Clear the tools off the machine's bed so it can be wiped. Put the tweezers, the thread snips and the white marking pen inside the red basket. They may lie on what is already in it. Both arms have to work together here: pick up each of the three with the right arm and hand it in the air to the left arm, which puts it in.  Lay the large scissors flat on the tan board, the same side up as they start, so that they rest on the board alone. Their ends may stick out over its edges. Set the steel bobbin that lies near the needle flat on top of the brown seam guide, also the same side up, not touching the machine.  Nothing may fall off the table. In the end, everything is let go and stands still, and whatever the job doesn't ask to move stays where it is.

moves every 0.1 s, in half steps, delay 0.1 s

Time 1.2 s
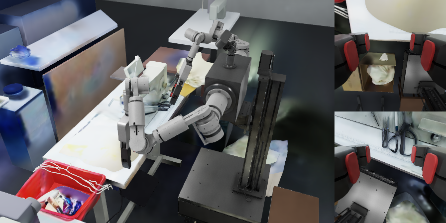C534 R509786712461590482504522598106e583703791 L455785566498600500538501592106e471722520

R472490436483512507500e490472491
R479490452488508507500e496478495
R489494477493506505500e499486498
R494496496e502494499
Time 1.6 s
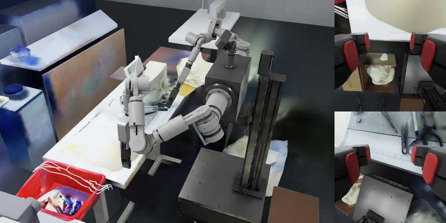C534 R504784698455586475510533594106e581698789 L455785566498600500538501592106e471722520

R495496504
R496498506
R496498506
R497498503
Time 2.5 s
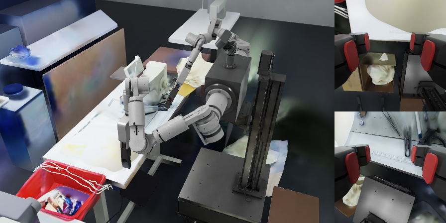C534 R501784697453584473508534594106e580700789 L455785566498600500538501592106e471722520

R440510451494490517500e484558493
R433510440492488523500e487572490
R426504439491486527500e494582490
R425504435492486529500e498592484
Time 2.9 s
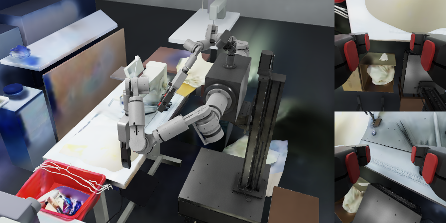C534 R488786686444575465495539592106e578713787 L455785566498600500538501592106e471722520

R427504434493488531500e505600479
R430498437494488535500e514606475
R436496446495490536500e528608472
R446496455497492536500e536606466
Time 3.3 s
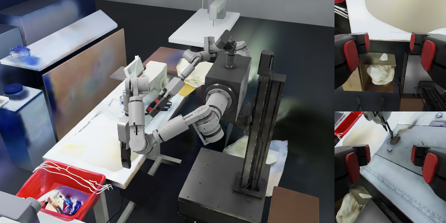C534 R473785672431557455476540588106e580734783 L455785566498600500538501592106e471722520

R456496464500496537500e545604461
R466496473504498537500e554600457
R477496479505498535500e560590455
R489506487508500531500e567582452
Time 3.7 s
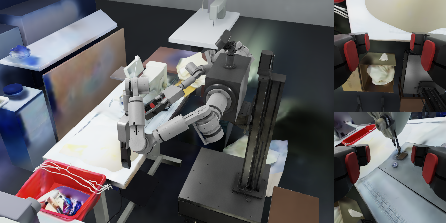C534 R464784664420537453463531587106e590755774 L455785566498600500538501592106e471722520

R500508494512502530500e571572450
R507510497513504527500e570560453
R514514499513504523500e568550454
R519514499514502520500e565540457
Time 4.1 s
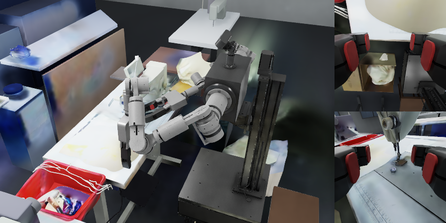C534 R464785663413522457459515590106e604769765 L455785566498600500538501592106e471722520

R519516499515502516500e557530464
R516514498511502513500e544522470
R514510499507500508500e534514478
R510506498506500504500e519508488
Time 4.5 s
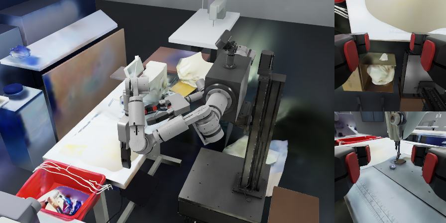C534 R467788663410516460459502591106e615775758 L455785566498600500538501592106e471722520

R504504499e507502495
hold
hold
hold
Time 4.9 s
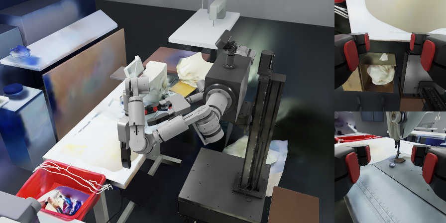C534 R468788663410515460460500592106e617777755 L455785566498600500538501592106e471722520

hold
R487508501499500503500e499504492
R462530496496500506500e492512469
R450548488497500508500e487518451
R466542484498500507500e489514457
R487514490e494506481
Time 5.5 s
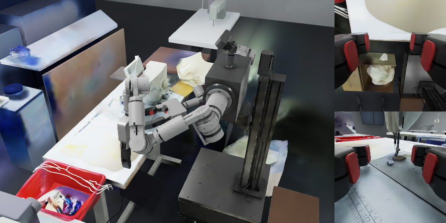C534 R460796662409511460460500592106e616779750 L455785566498600500538501592106e471722520

R499502496
hold
hold
hold
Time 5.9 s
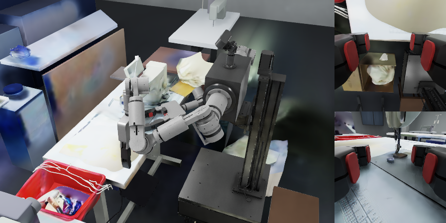C534 R460798661409511460460500592106e615779748 L455785566498600500538501592106e471722520

R500502500
hold
R500504500
R500506500497500499500
R500506500
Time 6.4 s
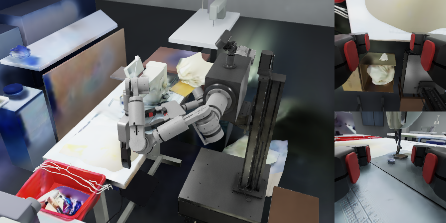C534 R460797660409510460460500591106e615779748 L455785566498600500538501592106e471722520

R500506500
R500504500
R500504500
R500504500
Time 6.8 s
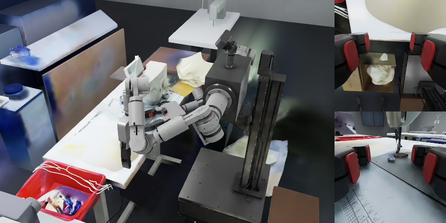C534 R460798660409510460460501591106e615780747 L455785566498600500538501592106e471722520

R500506500
R500506500
R500506500
R500506500
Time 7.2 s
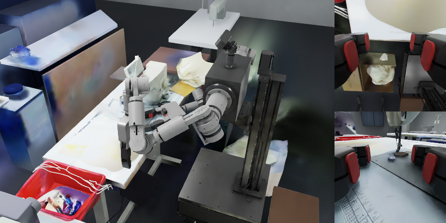C534 R460799660409510460460501591106e616780747 L455785566498600500538501592106e471722520

R498506501
R500504500
R500500500
hold
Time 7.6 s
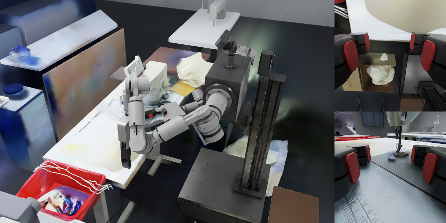C534 R459799660409509460460501591106e616780746 L455785566498600500538501592106e471722520

hold
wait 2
R500498500
R500498500500500500460
R500500500500500500460
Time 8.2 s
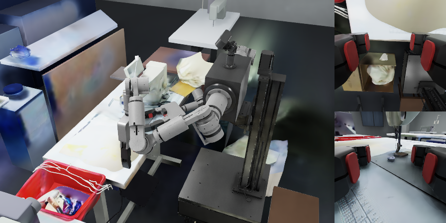C534 R459799660409510460460501592079e616780746 L455785566498600500538501592106e471722520

R500500500500500500460
R500500500500500500460
R500500500500500500488
R500500500500500500473
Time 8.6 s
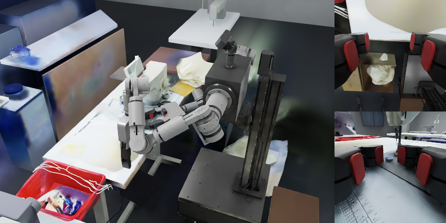C534 R459799660409510460460501592022e616780746 L455785566498600500538501592106e471722520

R500500500500500500495
hold
hold
hold
